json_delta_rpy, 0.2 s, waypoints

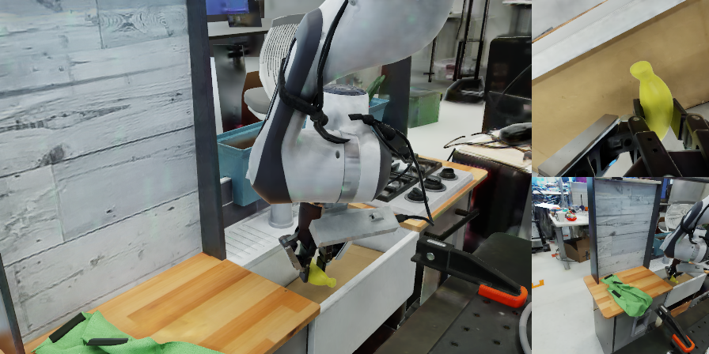R 620 -277 -36, 16 -7 -98, 41 91 0, 25. Camera 177 315 445, 63 -68 -38, -73 -68 0

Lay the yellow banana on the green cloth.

{"arm": {"position": {"x": -15.8, "y": 9.6, "z": 26.8}, "rotation": {"roll": 0.2, "pitch": 0.8, "yaw": 0.6}, "grip": 0.00}}
